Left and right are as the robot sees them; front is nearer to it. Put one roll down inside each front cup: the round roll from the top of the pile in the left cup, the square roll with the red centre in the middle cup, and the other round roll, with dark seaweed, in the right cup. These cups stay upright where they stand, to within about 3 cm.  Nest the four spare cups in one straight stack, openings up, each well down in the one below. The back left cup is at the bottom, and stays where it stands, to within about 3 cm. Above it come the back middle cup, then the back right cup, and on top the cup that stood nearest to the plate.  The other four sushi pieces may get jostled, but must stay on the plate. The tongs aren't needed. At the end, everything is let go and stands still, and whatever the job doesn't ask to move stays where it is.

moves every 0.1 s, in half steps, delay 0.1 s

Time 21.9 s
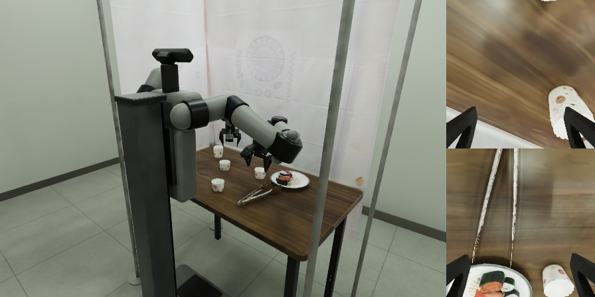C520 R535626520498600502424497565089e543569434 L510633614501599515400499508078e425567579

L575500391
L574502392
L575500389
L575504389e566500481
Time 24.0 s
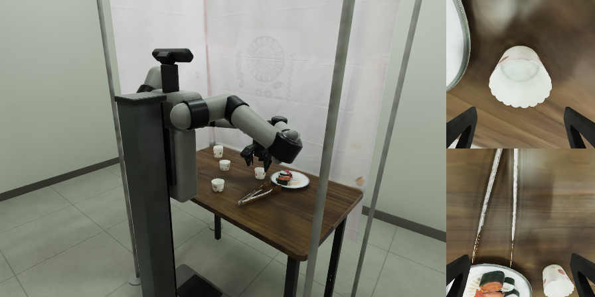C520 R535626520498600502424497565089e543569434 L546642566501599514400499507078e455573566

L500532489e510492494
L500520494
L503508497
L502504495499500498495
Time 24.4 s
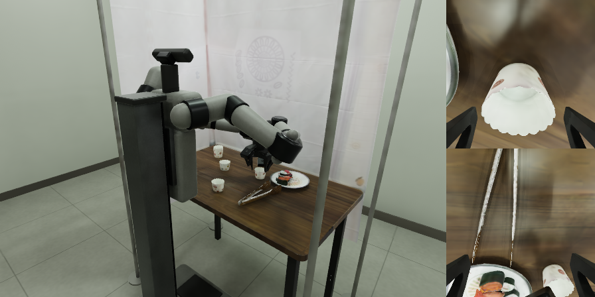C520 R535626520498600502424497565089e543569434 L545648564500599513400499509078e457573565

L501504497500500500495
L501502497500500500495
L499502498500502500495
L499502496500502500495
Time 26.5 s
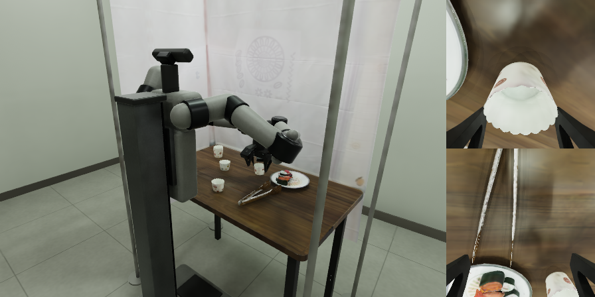C520 R535626520498600502424497565089e543569434 L543641566503599512401501511060e452570568

L420468619e427452544
L423464612e430452536
L427460610
L427460610
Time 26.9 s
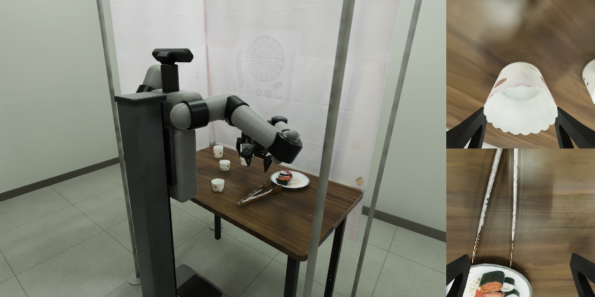C520 R535626520498600502424497565089e543569434 L526637587500599513400499510060e438563576

L426462608
L426462608
L426462608
L422468612
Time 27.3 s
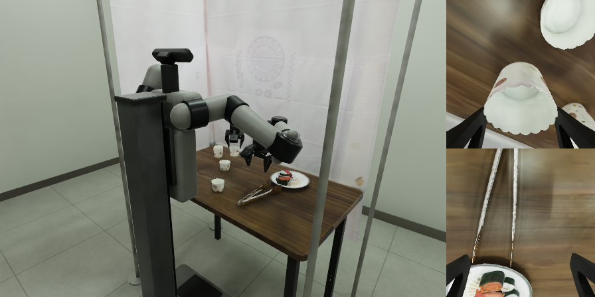C520 R535626520498600502424497565089e543569434 L512631607501599513401499510060e427557580

L423472610e466496507
L429480603e478508504
L429496594
L441512564
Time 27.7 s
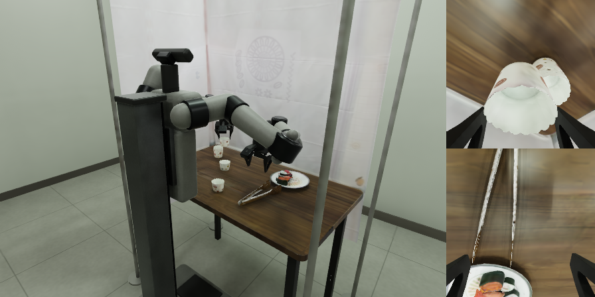C520 R535626520498600502424497565089e543569434 L497626629502599514400501509060e421555581

L464504546
L492490524
L507488506
L509488501
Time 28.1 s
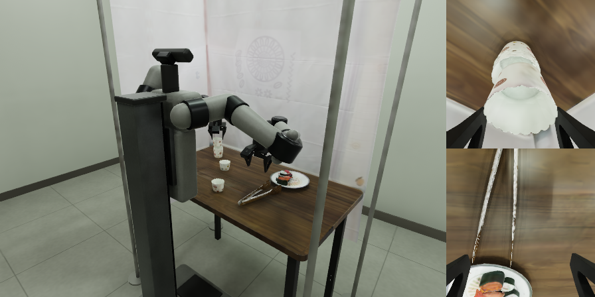C520 R535626520498600502424497565089e543569434 L489629637500599513400499508060e421555581

L505490502
L504490505
L506490504
L505492502
L504492500
L503494501
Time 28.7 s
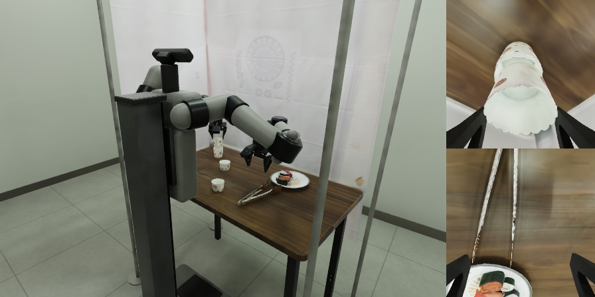C520 R535626520498600502424497565089e543569434 L490629637500599513400499508060e421555581

L501496502
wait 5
L500516504
L503530507
L501542504
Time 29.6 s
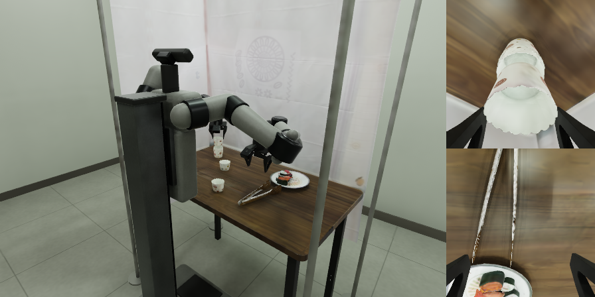C520 R535626520498600502424497565089e543569434 L490628638501599514400500508060e422556581

L500550494
L500548494
L499540496
L499530496
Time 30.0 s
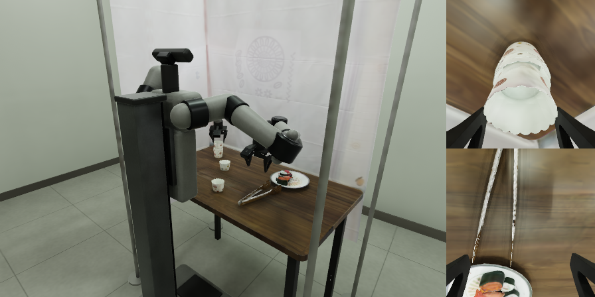C520 R535626520498600502424497565089e543569434 L491636638501599514400500508060e425559581

L498524494
L499514496498500501519
L499510498500500500519
L499508498500502500512
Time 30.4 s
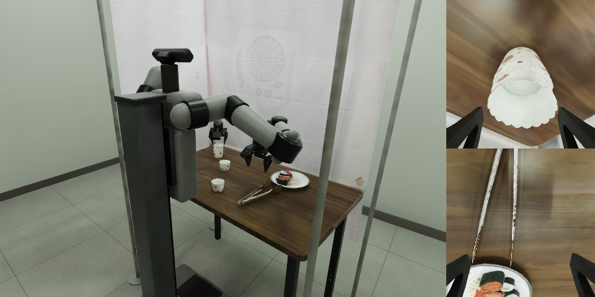C520 R535626520498600502424497565089e543569434 L491638638501599514400500508072e426560580

L497508497
L497508497
L497508497
L499506496
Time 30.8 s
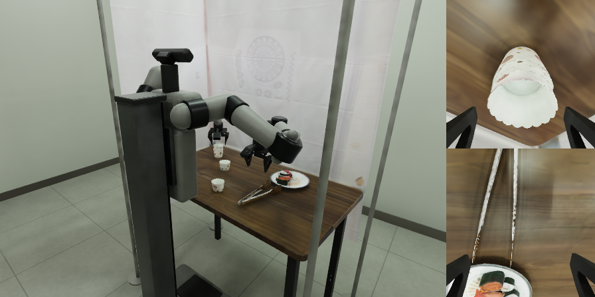C520 R535626520498600502424497565089e543569434 L491639638501599514400500509078e426561580

L499504498
hold
hold
hold
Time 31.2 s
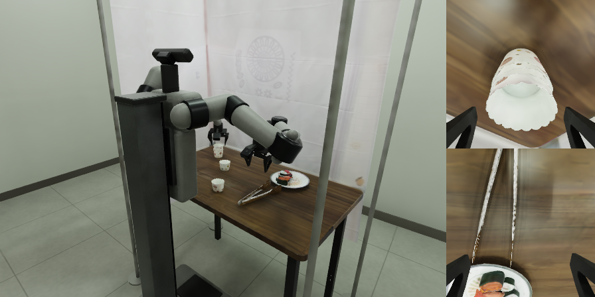C520 R535626520498600502424497565089e543570435 L491639638501599514400500509078e426560580

R517504517499508498500 L500474500
R535508536501516497500 L500448500
R560512560502528495500e509516546 L485424506
R574512574502534493500e513512560 L468410517
R585508585503536492500 L450408522
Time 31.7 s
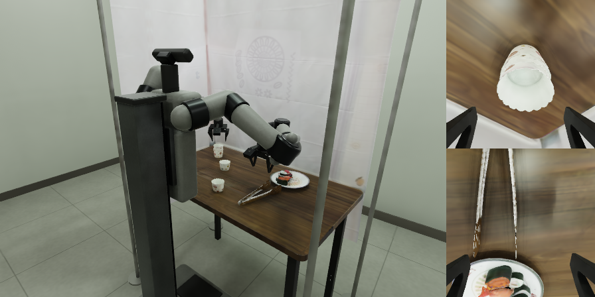C520 R543630527499600501434498575089e543573441 L491630637503599512400502510078e422556581

R585504591506536493500 L444410522e453462501
R579512587502536495463e506512581 L455430518e466474500
R574516585502536495463e508496585 L471448514
R573506583503534492477 L480480504
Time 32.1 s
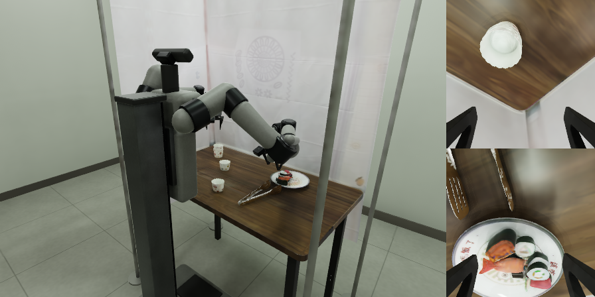C520 R560634542503600501456501590065e544577455 L482614641503599514400502509078e415549581

R568498581504530494500 L491492499
R544502562503520497500e501482564 L497496497
R530500544503516497500e505470545 L499496496
R518492525503506497500
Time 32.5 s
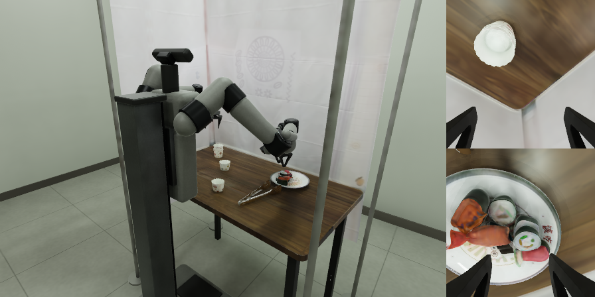C520 R571636555507600500474501597050e544577469 L481613641503599513400501509078e414548581

R511492513
R500496506
R500498504
R501498504
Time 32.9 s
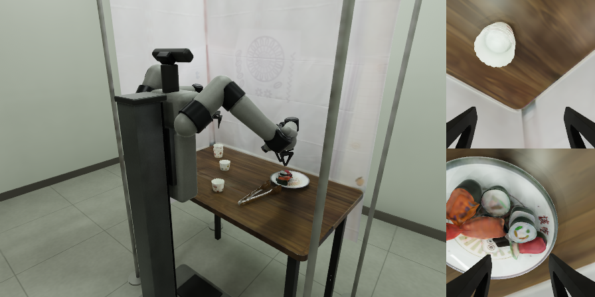C520 R573635557508600501476501597050e545574471 L481612641502599513400501509078e414548581

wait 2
R503522503500500500493
R508544503500500500493
R505548502500502500495
R499544503e496498512
R498538501e498494511
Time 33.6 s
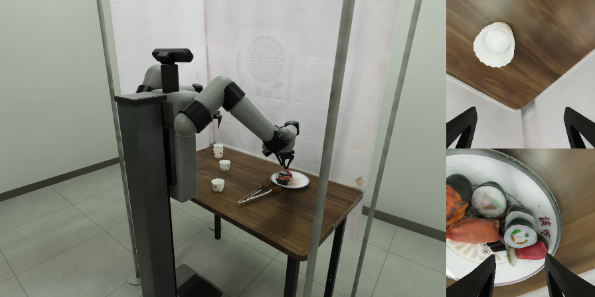C520 R575642558509600502477500597043e544576474 L480612641502599513400500509078e414548581

R501530497
R506516504
R501520504
R500518500
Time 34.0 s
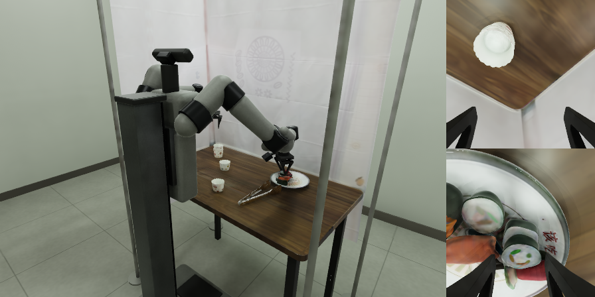C520 R575648558509600501477501597043e543576475 L480612641502599513400500509078e414548581

R498512501
R498508501501500502483
R497506499501500502483
R499504498500500500492
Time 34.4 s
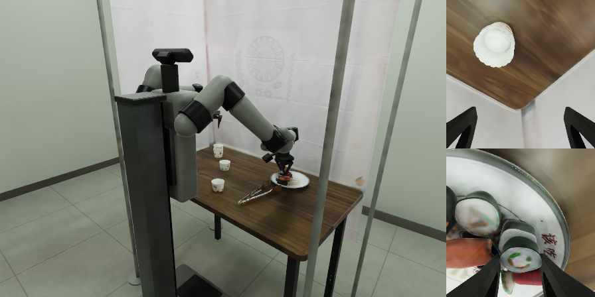C520 R575649558509600502477500597035e543576476 L480612641502599513400500509078e414548581

R499504498500500500492
R499506498498500501492
R499504496
R497504497
